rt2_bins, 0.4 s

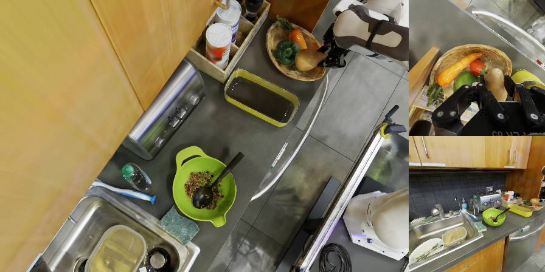R 374 -320 132, 24 18 -96, -53 85 3, 40. Camera 407 307 1194, 13 -21 -97, -85 -53 0

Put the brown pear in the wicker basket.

0 128 128 112 128 128 128 255
